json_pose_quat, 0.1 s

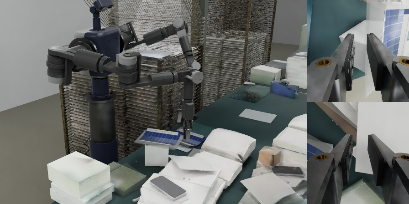R 581 -187 202, 1 -3 -100, 55 -84 3, 18. L 477 57 179, 0 -70 -71, 0 -71 70, 14. Camera 943 -1677 951, -32 88 -34, 94 34 0
{"right": {"position": [0.581, -0.187, 0.202], "rotation": [0.014, 0.958, 0.285, -0.001], "gripper": 0.018}, "left": {"position": [0.477, 0.057, 0.179], "rotation": [0.379, 0.925, -0.001, 0.003], "gripper": 0.014}}

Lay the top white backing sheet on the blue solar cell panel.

{"right": {"position": [0.576, -0.177, 0.190], "rotation": [0.074, 0.956, 0.285, 0.000], "gripper": 0.019}, "left": {"gripper": 0.016}}
